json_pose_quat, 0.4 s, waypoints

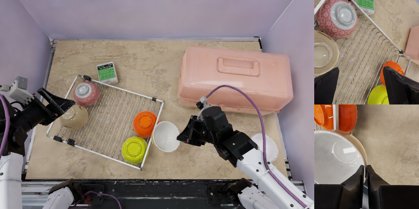R 208 -97 129, 34 56 -75, -5 -79 -61, 5. L 303 319 225, 77 -24 -59, 20 -79 58, 70. Camera 79 -16 847, 34 1 -94, 0 -100 -1
{"right": {"position": [0.208, -0.097, 0.129], "rotation": [0.315, -0.933, 0.080, -0.155], "gripper": 0.005}, "left": {"position": [0.303, 0.319, 0.225], "rotation": [0.237, 0.864, 0.221, 0.385], "gripper": 0.070}}

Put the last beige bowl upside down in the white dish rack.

{"right": {"position": [0.237, -0.037, 0.185], "rotation": [0.510, -0.840, 0.091, -0.162], "gripper": 0.000}, "left": {"position": [0.291, 0.267, 0.259], "rotation": [0.446, 0.780, 0.249, 0.362], "gripper": 0.076}}
